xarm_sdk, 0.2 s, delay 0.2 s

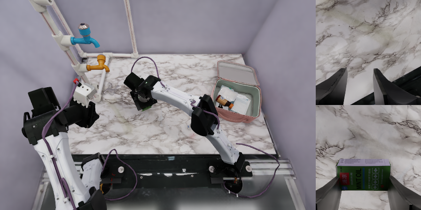R 315 105 84, 34 15 -93, 44 -90 2, 55. L 181 298 264, 66 -37 -65, -49 -87 0, 32. Camera -110 44 852, 49 -1 -87, -1 -100 0
right.set_servo_cartesian([315.3, 105.2, 84.4, 179.0, -21.8, 26.5])
right.set_gripper_position(520)
left.set_servo_cartesian([180.9, 298.3, 264.1, -179.9, -49.5, -29.7])
left.set_gripper_position(307)

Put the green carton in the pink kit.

right.set_servo_cartesian([337.4, -17.2, 128.8, 180.1, -24.3, 29.8])
right.set_gripper_position(412)
left.set_servo_cartesian([180.9, 298.1, 264.1, -180.0, -49.6, -29.6])
left.set_gripper_position(297)
